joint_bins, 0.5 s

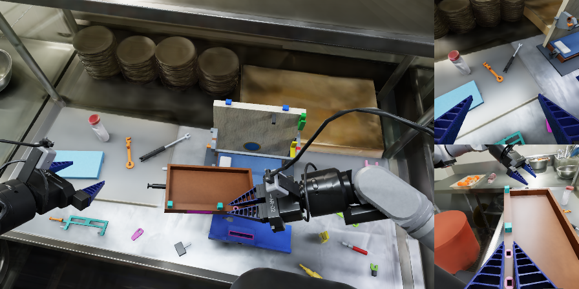R joints -69 -59 55 -103 39 -51 26, 312 64 213, -24 92 -31, 97 22 -8, 14. L joints 46 67 58 -121 109 50 117, 342 425 190, 76 -29 -58, -34 -94 2, 103. Camera 95 54 851, 50 10 -86, 19 -98 0

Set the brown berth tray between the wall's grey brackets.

133 117 120 120 127 121 122 0 128 128 128 128 128 128 128 255
